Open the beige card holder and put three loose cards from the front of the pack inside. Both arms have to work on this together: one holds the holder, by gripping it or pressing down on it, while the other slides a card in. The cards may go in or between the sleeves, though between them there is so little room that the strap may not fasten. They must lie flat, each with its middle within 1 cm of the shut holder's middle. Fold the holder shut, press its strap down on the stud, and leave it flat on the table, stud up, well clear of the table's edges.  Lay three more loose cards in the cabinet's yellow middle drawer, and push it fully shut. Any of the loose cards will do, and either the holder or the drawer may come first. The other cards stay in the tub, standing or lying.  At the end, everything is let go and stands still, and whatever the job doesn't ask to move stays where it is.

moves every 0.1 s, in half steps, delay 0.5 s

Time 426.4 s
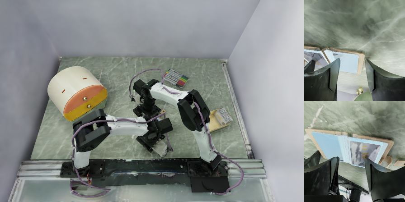C559 R504729353486597482566523572062 L500731335507599513434514426055

R502506502 L508504498
R502506502 L508504498
R502506502 L508504498
R502506502 L508504498
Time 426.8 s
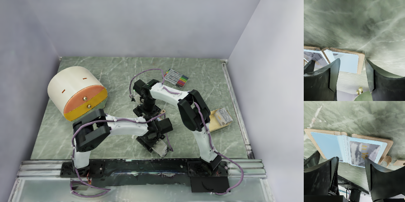C559 R504729354486598483566522572061 L500731335507599513434514426055

R502506502 L507504496
R502506502 L508504498
R502494502 L508504498
R502484502 L508504498
R502474502 L508504498
R502462502 L508504498
R501464516496500501500 L508504498
R499466531495500505500 L507504496
R497470542493500508500 L507504496
R503484542490500508500 L508504498
R506490536485498507500 L508504498
R501490535485496507500 L508504498
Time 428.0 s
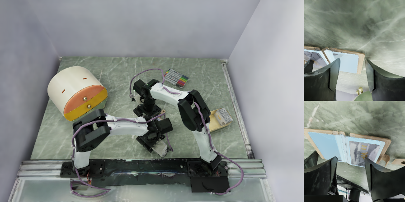C559 R505728354488598485566519572061 L500731335507599513434514426055

R494484520486496509500 L508504498
R491490508486496511500 L508504498
R491496496486498511500 L508504498
R487502495488498511500 L508504498
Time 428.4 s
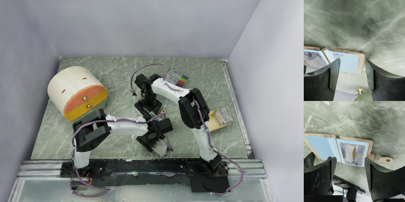C559 R506727362487598487567518572061 L500731335507599513434514426055

R487506495488500511500 L508504498
R484506493490500510500 L508504498
R484506491490500510500 L508504498
R486508491490500510500 L508504498
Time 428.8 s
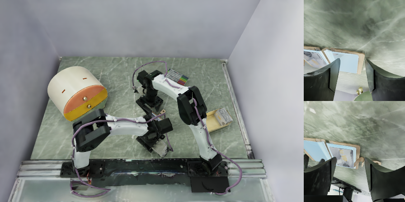C559 R508728367488598485566519572061 L500731335507599513434514426055

R487514488490500508500 L508504498
R487518488488500509500 L508504498
R487512488488500509500 L508504498
R487506488488500509500 L507504496
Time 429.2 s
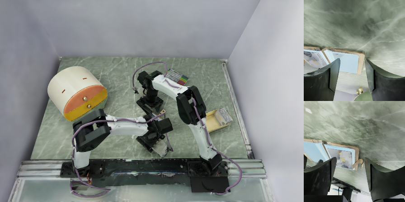C559 R508730368488598484566520573061 L500731335507599513434514426055

R487506488488500509500 L507504496
R487506488488500509500 L508504498
R487506488488500509500 L508504498
R487506488488500509500 L508504498
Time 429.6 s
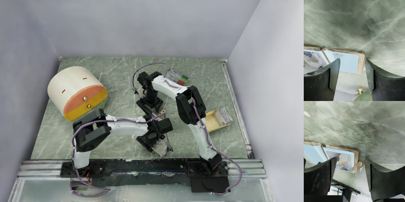C559 R508731368488598484566520573061 L500731335507599513434514426055

R487506488488500509500 L508504498
R487506488488500509500 L508504498
R487506488488500509500 L508504498
R487506488488500509500 L507504496
R487506488488500509500 L508504498
R487506488488500509500 L508504498
R487506488488500509500 L508504498
R487506488490500508500 L508504498
R487506488490500508500 L508504498
R487506488490500508500 L508504498
R487500486490500508500 L507504496
R489494486488500509500 L508504498
R488488484488500509500 L508504498
R488482484488498511500 L508504498
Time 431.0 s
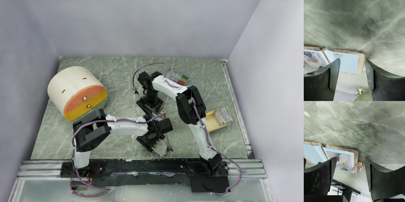C559 R508731368487598484566521573061 L500731335507599513434514426055

R486482483488500509500 L508504498
R482484483490500510500 L508504498
R482484483490500508500 L508504498
R482486483490500508500 L508504498
R482492483490500508500 L507504496
R484496483490500508500 L508504498
R484502485490500508500 L508504498
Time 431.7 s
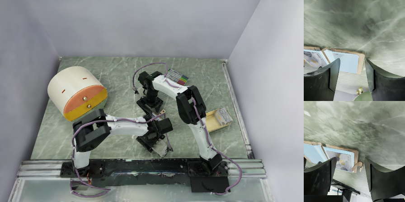C559 R508731368486598483565522573061 L500731335507599513434514426055

R484508485490500508500 L508504498
R486506483489500506500 L508504498
R486506481489500506500 L508504498
R486506481489500506500 L508504500
R486506483489500506500 L511502504499502496500
R488506482489500506500 L511502506499504496500
R488506482489500506500 L514502507499506496500
R488506484489500506500 L515502511499506496500
R488506484489500506500 L517502515499508496500
R488506484489500506500 L517500513499506496500
R488506484491500506500 L515500513499506494500
R488506484491500506500 L516492515499504494500
R488506484491500506500 L516482515
R488506484491500506500 L518474517
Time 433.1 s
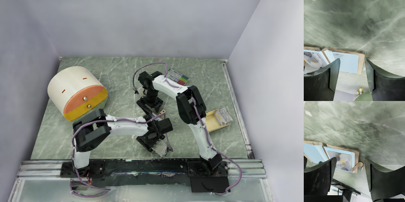C559 R508731368486597483565523572061 L500731334507599513433514427055

R488506484491500506500 L518464517
R488506484491500506500 L520456518
R488506484491500506500 L518448519
R488506484491500506500 L514446519
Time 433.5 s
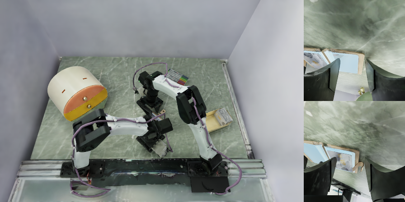C559 R508731368485597482565523572061 L501731334507599513432514428055

R488506484491500504500 L511446520
R488506484491500504500 L508448519
R488506484491500504500 L508448519
R488506484491500504500 L508452519500500500500
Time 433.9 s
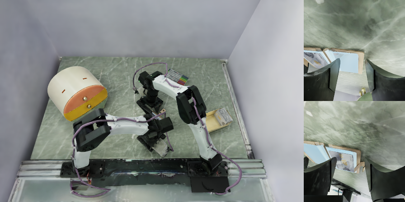C559 R508731368485597482565523572061 L502730335509599512431515429055

R489506486491500504500 L503462516
R491506486491500504500 L499470513
R491506486493500504500 L496474511
R491508486493500504500 L496476511
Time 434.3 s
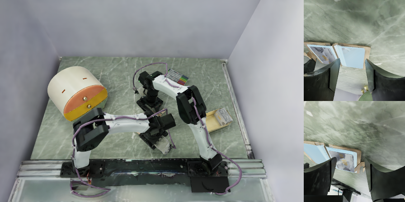C559 R508731368485597482565523572061 L505725337510599513432516429055

R491506486493500504500 L498476511
R491508486493500504500 L500478508
R491508486493500504500 L501484504
R491506488493500504500 L500490500
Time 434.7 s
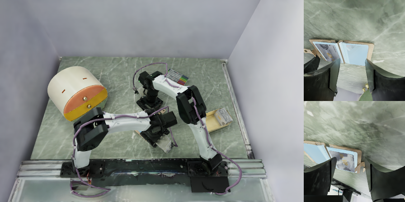C559 R508731367485597482565524572061 L506723338510599513432516429055

R491508488493500504500 L500494500
R491508488493500504500 L500496500
R491508488493500504500 L502496500
R491508488493500504500
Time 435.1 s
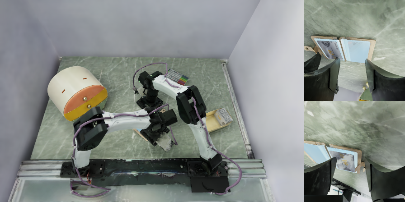C559 R508731367485597482565524572061 L506721339510599513432516429055

R491508488493500504500
R491508488493500504500
R491508488493500504500
R491508488493500504500
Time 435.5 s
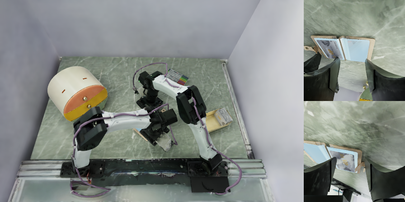C559 R507731367484597481565524572061 L505721339509599512431515429055

R491508488493500504500
R491508488493500504500
R493508487493500504500
R493508487493500504520 L486492481514500487492
R493508487493500504520 L469486460527500476492
R494510491494500501515 L461486451538498467484
R502514500 L479484458545498462484
R502492500 L502490483548492457484
R502468500 L507500496548488457489
R483464479508498488500 L507502505546486459494
R463458459517498484500 L511496504546486457500
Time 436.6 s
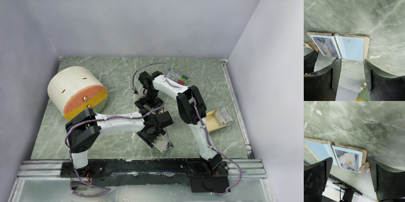C559 R506730366481596478564529571080 L500720335514598517432522430047

R460458457519496484500 L514490507539488463500
R453456451525498482500 L514488507537488463500
R453456455529502482500 L512486508537486461500
R459454462531506481500 L506488507533486464500
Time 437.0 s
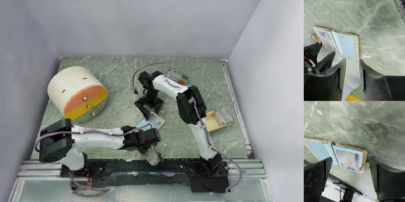C559 R506730365481596478565529571081 L496719329531589534436546438028

R460456466532506485500 L503488505534488466500
R459456470528506488500 L505484505530488467500
R465456481527506492500 L505484505528488467500
R470456492525506495500 L503484505525488472500
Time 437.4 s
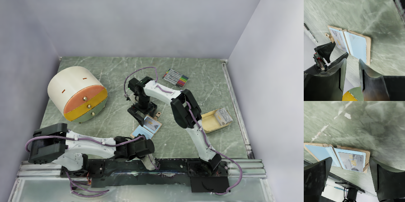C559 R498730356490598481562521575081 L497719327543576548445565447027

R477460499523506495500 L503484505521490475500
R485468505520506496500 L499490506517492482500
R490476510516506497500 L497496507512492489500
R497484513514506497500 L495500505509494496500
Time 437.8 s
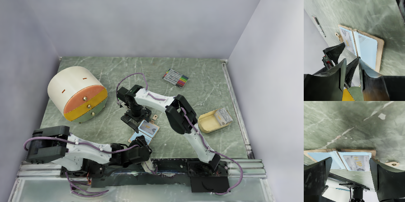C559 R492731348500599489562509578081 L496720326550564558454577455027

R498490517514504497500 L495504503508494498500
R498494517514504499500 L495506503508494500500
R499494515512502497500 L493508504506496501500
R499494513512502497500 L493506504
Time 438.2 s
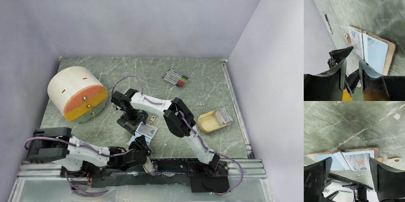C559 R489730345502600494562504578082 L497718326555554563464584459027

R501494512512502497500 L495502503
R499494513512502497500
R501492512512502497500
R499492513510502498500
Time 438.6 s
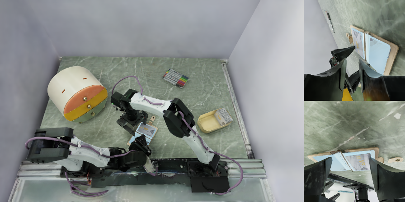C559 R489730345502600494563503577082 L497717327555551565466586461027

R501492512510502498500
R500492510506502499500
R499492506
R498492502
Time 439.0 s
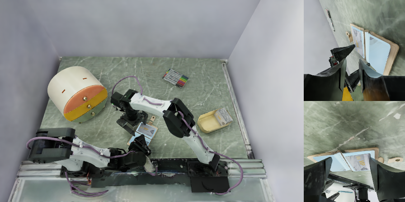C559 R489730345503600495564502577082 L497717327555550567467587462027

R498492500
R498492500
R496492501
R496492501
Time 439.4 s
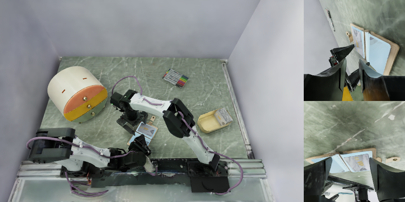C559 R489730346504600499564499577082 L497717327555550567467587462027

R496494501
hold
hold
hold
R502480498 L501502469498488500500
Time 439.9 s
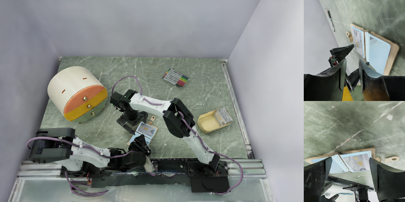C559 R489730346504600499564498576082 L497717327555550567467587462027

R500460498 L503504440498478500500
R500454498 L506500433500472500500
R502466498 L506488435503460493500
R509482494 L493486440504450491500
R509490494 L485488450505452493500
R496492470502488500500 L480486472505464493500
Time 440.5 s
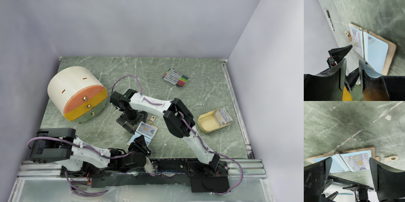C559 R488729347503600500564498576082 L496719325553552567465586462027

R486494444502478502500 L470482502507472494500
R479494423504470501500 L474478520509480494500
R483492420504468501500 L489478515509486494500
R484484444507474505500 L500476510507490492500
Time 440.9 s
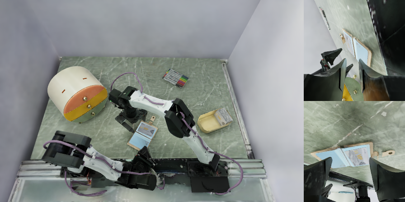C559 R488725347503600500564498576082 L501721311545553571468585457027

R489484466508480507500 L502478510507492492500
R493488477508484507500 L506480509505494495500
R496494482508486507500 L504486507503496495500
R496494482507486505500 L501492506
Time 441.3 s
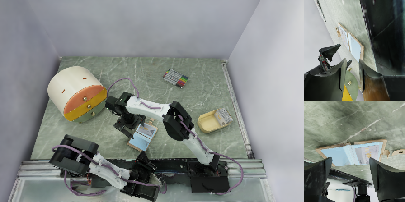C559 R487726338507600499557497582082 L498721308538553575472584455027

R495490485508488507500 L500496502
R496492493506490507500
R500498502506494507500
R504502507505496505500
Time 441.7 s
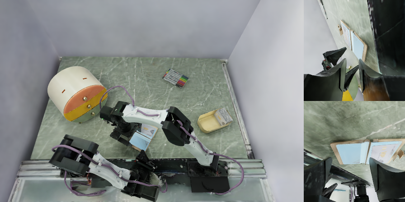C559 R484726330507600500549497587082 L498719309537551578475586456027

R504504507505496505500
R502502508505496505500
R502498508503496505500
R501494506503496505500
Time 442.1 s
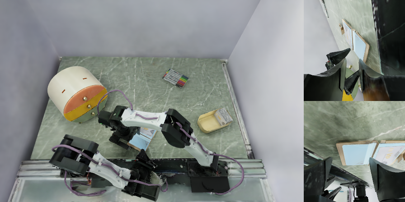C559 R483727327507600501545496589082 L498718309537550579476587456027

R503494505503496505500
R505494505503496503500
R505492505
R503490505
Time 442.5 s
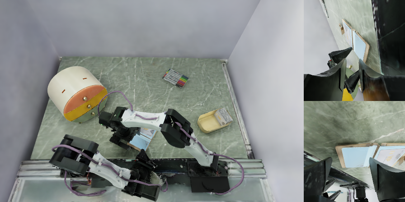C559 R483729327506600502545496589082 L498718309537550579476587456027

R499488506503498505500
R499490504
R498496502
hold
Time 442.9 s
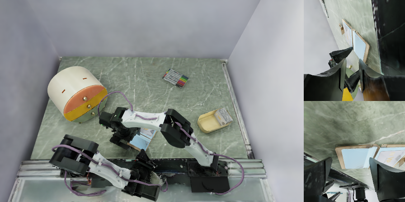C559 R484730327506600502544496590082 L498718309537550579476587456027

R502506500
R502506500
R502506500
R502504500
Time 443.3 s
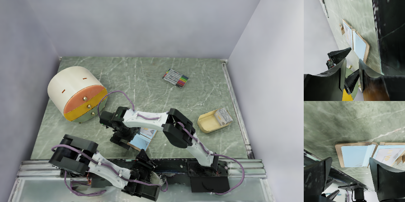C559 R483728328503600503543496590082 L498718309537550579477587456027

R502504500
R502504500
R502504498
R502504498
R502512500
R502518500
R502520500
R500520500
R498522502
R498522502
R496522501
R498524500
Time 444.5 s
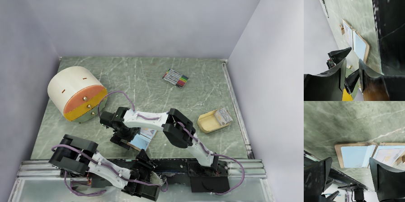C559 R484729327504600503543495590082 L498718309537550579477587456027

R498522500
R500520500
R500516500
R500516500
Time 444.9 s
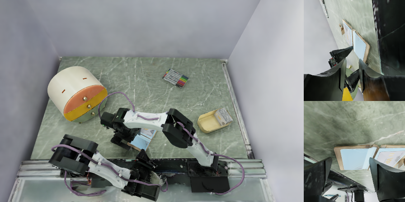C559 R484731327503600504543495590082 L498718309537550578477587456027

R502516500
R502516500
R502512500
R502506500
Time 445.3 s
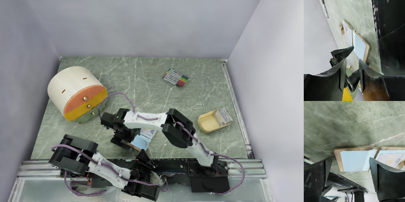C559 R484732328502600504543495590082 L498718309537550578477587456027

R502506500
R502506500
R502506500
R502506500
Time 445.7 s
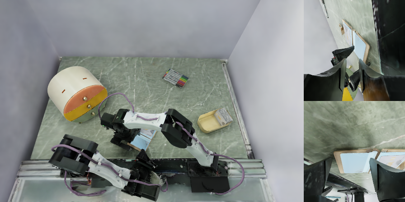C559 R483733328503600504543495590082 L498718309537550578477587456027

R502506500
R502506500
R502506500
R502506500
R502506500
R502508500500500498495
R502508500500500498495
R502508500500500498492
R502508502502500498492
R502508502502500498492
R503506503502500498492
R503506503502502498492
R503506503502502498492
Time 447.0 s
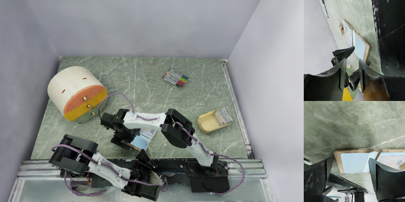C559 R483733327503600503543496590077 L498718309537550578477587456027

R503506503502500498495
R503506503502500498495
R503506503502500498506
R502506502
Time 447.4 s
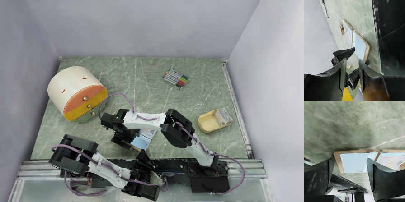C559 R483733327503600503543496590069 L498718309537550578477587456027

R502506502
R502506502
R503506503
R503506503
